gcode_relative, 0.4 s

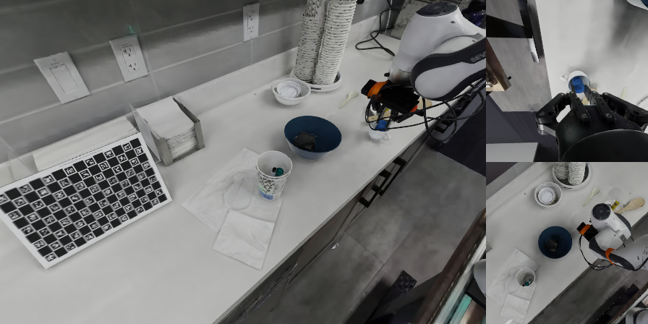R 469 -159 70, 0 -21 -98, 100 1 0, 28. Camera 268 600 567, 52 -42 -74, -63 -78 0

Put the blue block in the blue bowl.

G91 G1 X0.2 Y-0.3 Z1.0 A0.2 B0.0 C0.1 S0.0
